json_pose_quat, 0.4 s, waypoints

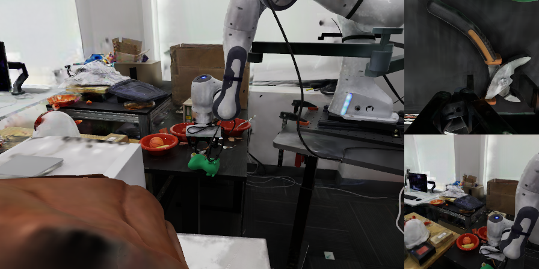R 521 170 17, 7 -16 -98, 91 43 0, 58. Camera 5 1104 558, 45 -80 -39, -87 -49 0
{"arm": {"position": [0.521, 0.170, 0.017], "rotation": [0.074, 0.534, 0.841, -0.047], "gripper": 0.058}}

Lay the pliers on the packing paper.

{"arm": {"position": [0.524, 0.171, 0.017], "rotation": [0.074, 0.533, 0.841, -0.046], "gripper": 0.057}}
